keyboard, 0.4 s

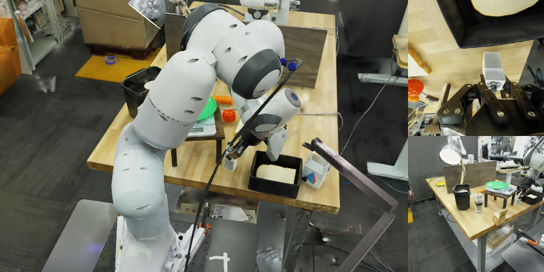R 100 946 986, -45 86 22, -44 0 -90, 38. Camera 1017, 0 66 75, 100 0 0

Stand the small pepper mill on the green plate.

> d20 r65 s10 x19
